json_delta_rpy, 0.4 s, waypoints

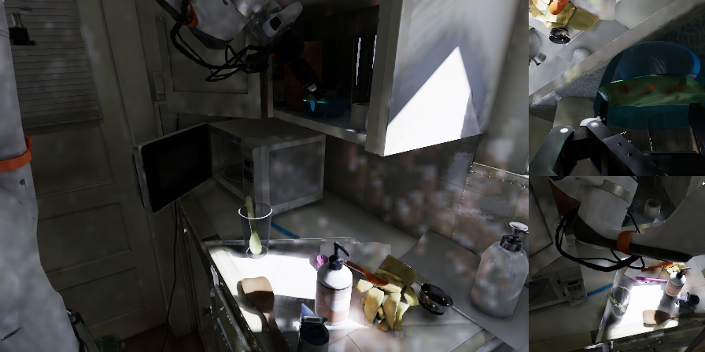R 660 34 420, 30 -55 -78, 87 50 -2, 75. Camera 38 -394 511, 65 66 -38, 71 -71 -3

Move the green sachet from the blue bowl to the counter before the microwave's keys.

{"arm": {"position": {"x": 6.3, "y": -1.0, "z": -13.5}, "rotation": {"roll": 0.2, "pitch": -0.9, "yaw": -0.2}}}
